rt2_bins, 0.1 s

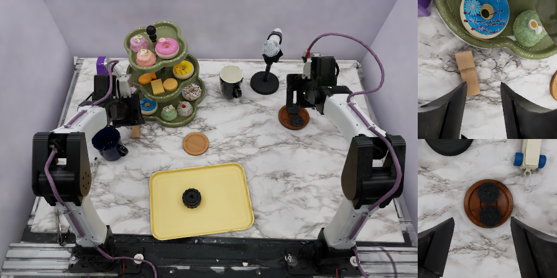R 477 -276 131, 71 4 -71, 5 -100 0, 75. L 432 265 68, 58 -24 -78, -8 -97 24, 44. Camera -165 16 955, 51 0 -86, 1 -100 0

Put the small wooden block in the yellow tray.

0 128 128 128 128 128 128 33 130 129 127 128 128 129 123
